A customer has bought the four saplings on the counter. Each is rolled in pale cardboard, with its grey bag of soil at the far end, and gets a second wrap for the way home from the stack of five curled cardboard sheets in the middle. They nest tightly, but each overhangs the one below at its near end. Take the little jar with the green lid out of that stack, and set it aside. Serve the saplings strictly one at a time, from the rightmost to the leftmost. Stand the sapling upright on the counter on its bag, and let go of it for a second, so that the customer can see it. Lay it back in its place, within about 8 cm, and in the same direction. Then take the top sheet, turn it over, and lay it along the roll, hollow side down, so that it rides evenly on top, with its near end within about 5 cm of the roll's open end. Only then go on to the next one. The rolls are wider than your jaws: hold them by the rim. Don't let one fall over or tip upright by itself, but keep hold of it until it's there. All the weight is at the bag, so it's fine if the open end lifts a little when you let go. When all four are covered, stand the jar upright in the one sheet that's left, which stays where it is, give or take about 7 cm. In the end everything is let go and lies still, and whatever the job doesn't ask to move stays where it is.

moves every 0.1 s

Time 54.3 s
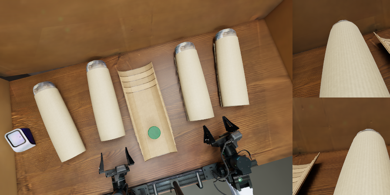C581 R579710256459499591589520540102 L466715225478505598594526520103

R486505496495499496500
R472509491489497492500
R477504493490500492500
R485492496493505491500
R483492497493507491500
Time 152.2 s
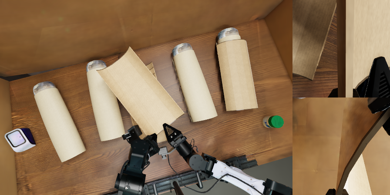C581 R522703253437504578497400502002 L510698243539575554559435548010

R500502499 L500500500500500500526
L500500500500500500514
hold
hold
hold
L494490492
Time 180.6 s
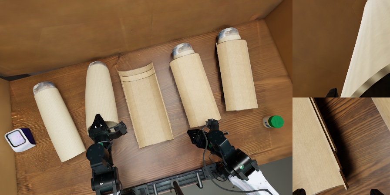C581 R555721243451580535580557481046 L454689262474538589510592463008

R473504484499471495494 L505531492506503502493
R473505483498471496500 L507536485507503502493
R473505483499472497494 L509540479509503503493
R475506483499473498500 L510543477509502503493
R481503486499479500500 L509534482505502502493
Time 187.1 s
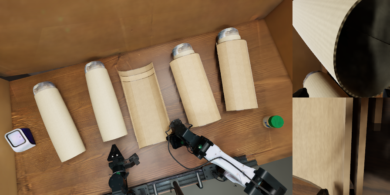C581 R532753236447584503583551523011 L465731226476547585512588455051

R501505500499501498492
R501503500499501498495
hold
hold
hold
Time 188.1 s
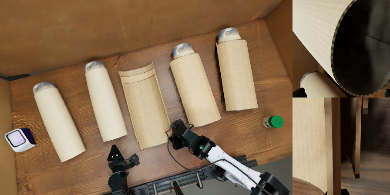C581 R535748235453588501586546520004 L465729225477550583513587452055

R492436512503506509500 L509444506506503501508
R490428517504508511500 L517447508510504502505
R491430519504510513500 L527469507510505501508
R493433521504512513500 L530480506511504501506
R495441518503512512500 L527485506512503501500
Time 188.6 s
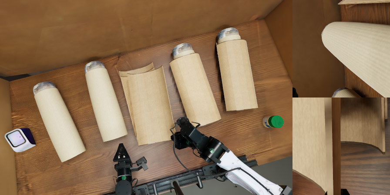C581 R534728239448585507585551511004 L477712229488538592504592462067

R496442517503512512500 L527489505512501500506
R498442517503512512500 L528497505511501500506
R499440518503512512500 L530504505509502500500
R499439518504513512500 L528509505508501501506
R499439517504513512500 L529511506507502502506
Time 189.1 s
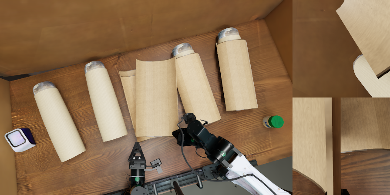C581 R534711244443581515581558498003 L495703233500518598503598482077

R501440517504513512500 L529512506507502502500
R502453513504509510500 L529512507506503503506
R502467508504505507500 L530513508506504504506
R502477504504503505500 L524513507505503505500
R501480504504502505500 L520515511503503506500
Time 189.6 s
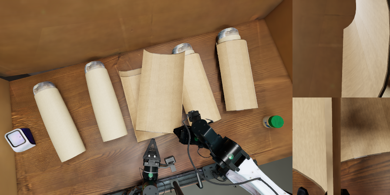C581 R534703246441578520578562490003 L510701238509503600505600496084

R501480504504501505500 L516514514502502506500
R501480503505500505500 L510514510501502505500
R500482502504500504500 L506511512500501504500
R500487501503500503500 L502503514
R500494501 L503503516
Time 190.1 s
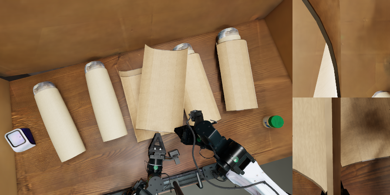C581 R534698247438575523575565491003 L514706244509505599499600495084

L501497511
L501495509502502500500
L500495509
L501495511
L501496510
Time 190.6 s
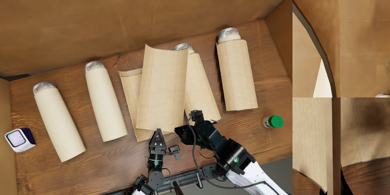C581 R534698248438575524575565491003 L515706248509505599499600495084

L501496509
L500496509
L500495508
L499496505
L499496502
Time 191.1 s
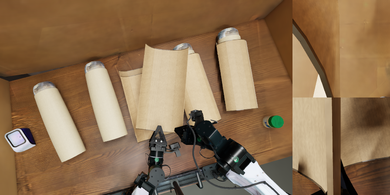C581 R534698248438575524575565491003 L515706251509505599499600495084

L499496501
L499496501
L499496501
L499498501
hold
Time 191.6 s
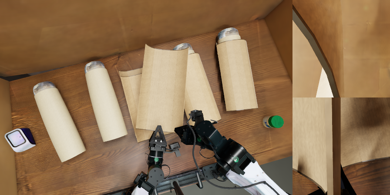C581 R534698248438575524575565491003 L515705251510503599499600497084

hold
hold
hold
L501499499500500500494
L503499498500500500494
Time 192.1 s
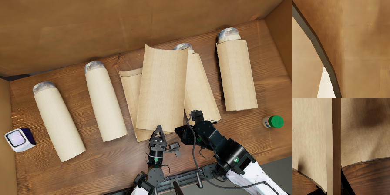C581 R534698248438575524575565492003 L515705252511503599499600497080

L502498498500500500488
L502498498500500500488
L501498499500500500488
L501498499500500500488
L501498499500500500488
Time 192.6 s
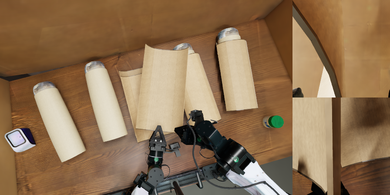C581 R534698248438575524575565492003 L515705252511503599499600497057

L501498498500500500488
L501498499500500500488
L501497499501500499488
L501498499501500499488
L500499499500500500488
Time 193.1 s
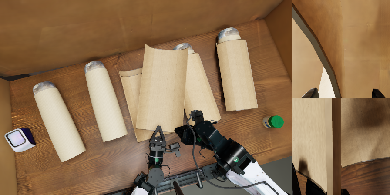C581 R534698248438575524575565492003 L516705251511503599499600497033

L499499499500499500488
L499499500500499500488
L500500500500500500488
L499501501500499500488
L499501500500500500491
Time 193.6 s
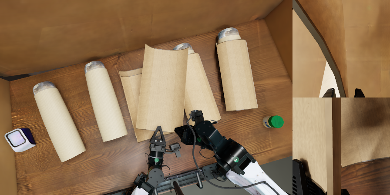C581 R534698248438575524575565492003 L516704251511503599499600497009

L499501500500500500493
L500501500500500500495
hold
hold
hold
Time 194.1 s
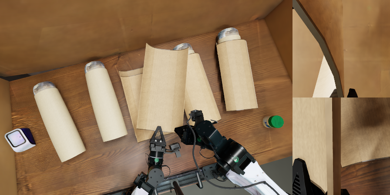C581 R534698248438575523575565491003 L516704251511503599499600497002

R499500499500499500527 L500501500500500500504
R499500500500499500527
R499500500500500500515
hold
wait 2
R509489496
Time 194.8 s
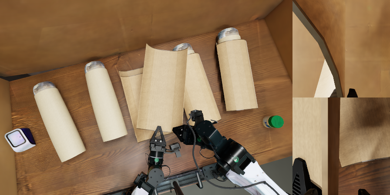C581 R534698248438575523575565492029 L516704251511503599499600497002

R518478492
R525468491
R516479496502494501500 L485499496500496496500
R506498501502488498500 L470497492501493492500
R500516503501483494500 L459495488502491488500
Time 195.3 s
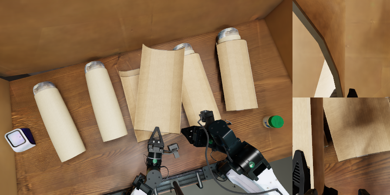C581 R542690247439576524577564493029 L514703250510501600501600499002

R498524504500482492500 L453496488501490486500
R498522505500481493500 L454499488500490485500
R498520505501481494500 L456499487501491484500
R498520506501481494500 L458499487502492484500
R498520505501480493500 L460500487501493484500
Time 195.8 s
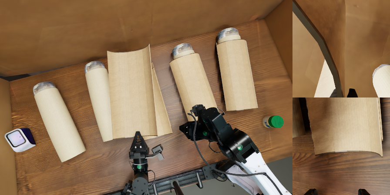C581 R542700250445583510584554510029 L491699245490497599520598505002

R498520506501481493500 L461501487501494484500
R498514503501486496500 L463499487502494483500
R499508500500491499500 L463499488502495483500
R499503498500495500500 L465501489502496484500
R499502498499497501500 L465500489502496484500
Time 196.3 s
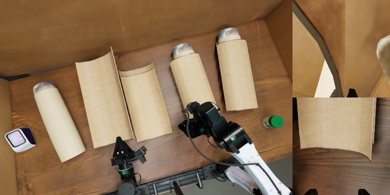C581 R542704252449586505584549522029 L472697240474497596536593513002

R499502498 L467499489503497483500
R499502498 L468497490503497483500
R499502498 L483495494511501465500
R500503498 L498493499519504448500
R500503499 L506491501525506434500
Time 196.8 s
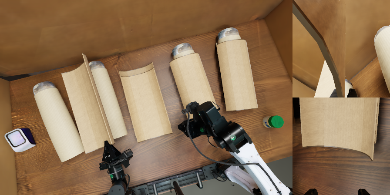C581 R541704252447585504583550524029 L461698237467500594565572524002

R501503499 L504492501527504426500
R501503499 L503492500528503423500
R501502499 L502492500528503421500
R501502499 L502492500528503420500
R501502500 L502492500528503420500
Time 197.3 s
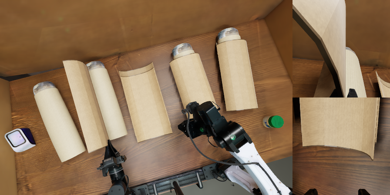C581 R541704252447585503583550523029 L462697237468499595593482532002

R501502500 L502492500528502420500
R500502500 L501493500528502420500
L501493500528502420500
L501493500528502420500
L502509498517500438500
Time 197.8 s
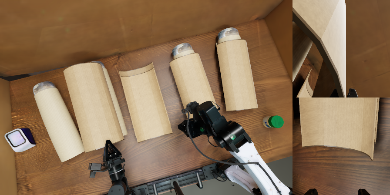C581 R541704252448585503583550523029 L461696236467500594536407512002

L502524496506499456500
L502523496501500475500
L502528496497500483500
L502532496494500487500
L502535495493500489500
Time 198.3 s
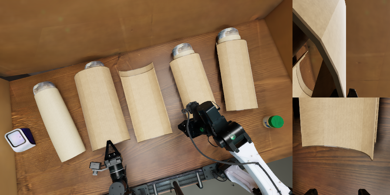C581 R541704252448585503583550523029 L461704236467509594505401512002

L502526496495500493500
L502523497495500494500
L502522497495500494500
L502524497494500494500
L502524497494500495500
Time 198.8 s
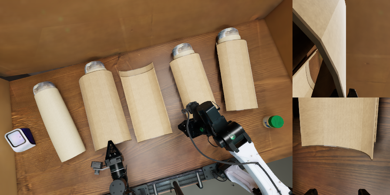C581 R541704252448585503583550523029 L461710235467515593498401515002

L502522497495500496500
L502522497495501496500
L503521497495501496500
L503520497495501496500
L502517497495501496500
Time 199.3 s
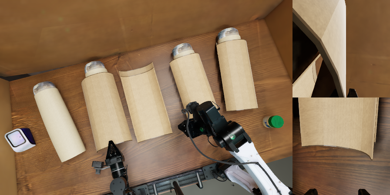C581 R541704252448585503583550523029 L461714234467518593495402518002

L502515498496501497500
L503513498496501498500
L503513498496501498500
L502513498496501498500
L502513498496501499500
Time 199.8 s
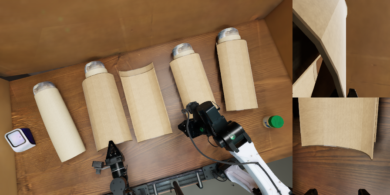C581 R541704252448585503583550523029 L461714234467519593494402518002

L502512498496501499500
L502512498496501499500
L502511499497501499500
L502510499497501499500
L502509499
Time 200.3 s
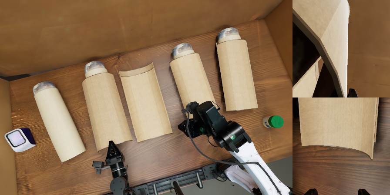C581 R541704252448585503583550523029 L461715234468520592493402519002

L501507499
L501505500
L501504500
L502503500
L502502500
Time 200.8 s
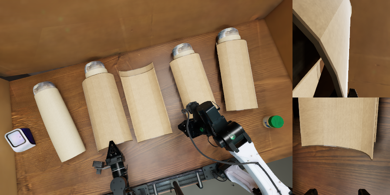C581 R541704252448585503583550523029 L461716234468521592493402519003

hold
hold
L501501500500501500514
L501501500500501500511
L499492502503500501505
L496480503507498502500
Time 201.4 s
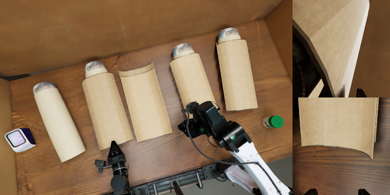C581 R541704252448585503583550523029 L463722233471528592492404527013

L496480503506498502500
L496482502505498502500
L496483502505498502500
L496495503500498500506
L497510503495498499506
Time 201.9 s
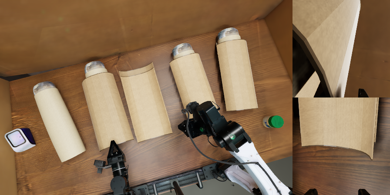C581 R541704252448585503583550523029 L463720234471525592492403524017

L497524503490499497510
L497530502488499496507
L498529502488499496514
L497526502490499496511
L497522504492499496525
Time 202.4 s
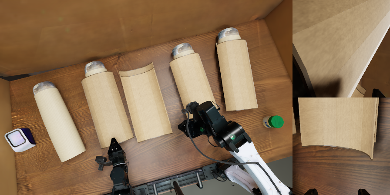C581 R541704252448585503583550523029 L462732235471541587489409540041

L497519505494499497520
L499512503496500497527
L500507501498500497518
L500502500499500498508
hold
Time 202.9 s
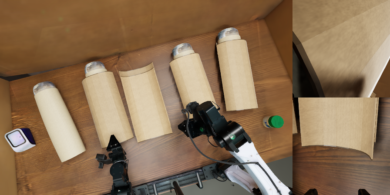C581 R541704252448585503583550523029 L461736236472545584488411544073

hold
hold
L503501490498500498500
L506500481497500497500
L508494476498499498500
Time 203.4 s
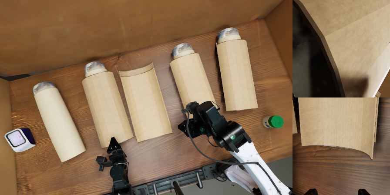C581 R541704252448585503583550523029 L462736232472549582486413547073

L509493475499500498500
L503474483501499500494
L498455492504499501494
L487447496506498502491
L478455492506498502494
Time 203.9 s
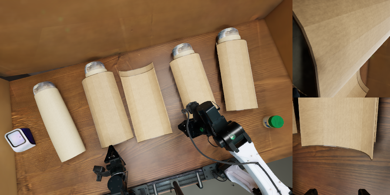C581 R541704252448585503583550523029 L460723224469548582483412545063

L471476486502499502500
L471488485501502502500
L478495489500506501500
L481498491500508501500
L480501491499509501500
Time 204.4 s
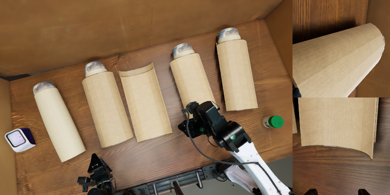C581 R541704252448585503583550523029 L444718216461548579478412542062

L477501490500508501500
L474498491501508502500
L472496491501507503500
L472496491501506504500
L471497490502506504500
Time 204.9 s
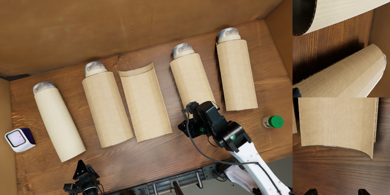C581 R541704252448585503583550523029 L429720209460550577475413543062

L469498489502505504500
L471499491501504504500
L474507493501504505500
L477513494501504504500
L483515495500503503500
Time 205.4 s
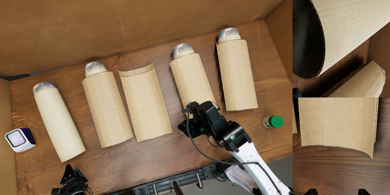C581 R541704252448585503583550523029 L415724204459549577475413542062

L491516499500503502500
L496515501500503503500
L500518501
L505522501
L508523501500502497500
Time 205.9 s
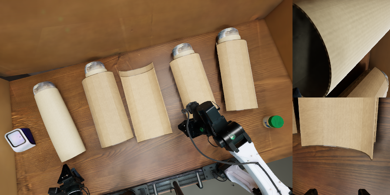C581 R541704252448585503583550523029 L411727204457547577479412542062

L508522500500502497500
L508521500500502497500
L508521500499502497500
L509521501499502497500
L509517501499502497500
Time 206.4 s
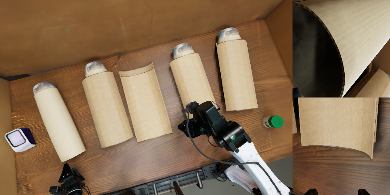C581 R541704252448585503583550523029 L410731204458547577479412542062

L509515500500502497500
L509513500
L510512501
L510511501
L510511501
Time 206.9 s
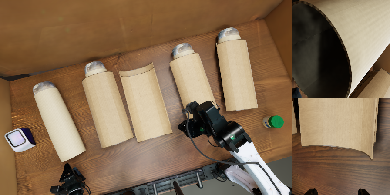C581 R541704252448585503583550523029 L411733204459548577478412543062

L508508501
L505505501
L502502500
hold
hold
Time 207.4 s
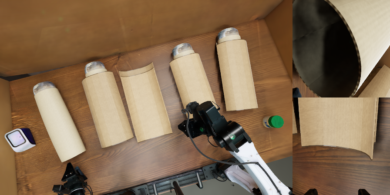C581 R541704252448585503583550523029 L412734204460548578478412543062

hold
hold
L495502510502499501500
L489503520504499503500
L488507527505498500500
L489511528505497496500
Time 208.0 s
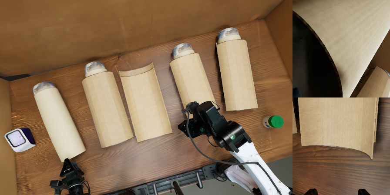C581 R541704252448585503583550523029 L408733211458540582487409538062

L487511527505495495495
L485511527506494496495
L486494522508494498477
L488479517510495498479
L487463515511495501474
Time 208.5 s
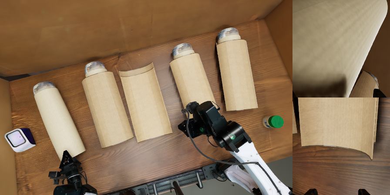C581 R541704252448585503583550523029 L405733220457531585487405529032

L485455517513496503483
L483446520514496506482
L482443520515497507489
L486458514511497505485
L489473508507496502490
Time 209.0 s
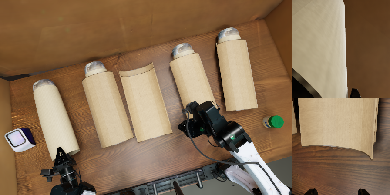C581 R541704252448585503583550523029 L402718227456514589495401514005

L492486503503496499495
L493492501502496498495
L493492501501496499495
L495472496495497496495
L497451491489498494495
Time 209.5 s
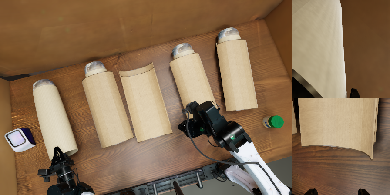C581 R541704252448585503583550523029 L401712227456519588489402516005

L503439482485499495495
L506441477483500498495
L508445470483501499495
L511449466482501500495
L517453462483500501495
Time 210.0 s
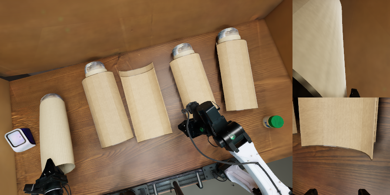C581 R541704252448585503583550523029 L406690216461547580472412538005

L522457461483498502495
L524465465485496503495
L523470469487494503495
L521476472489493503495
L522479472490491502495
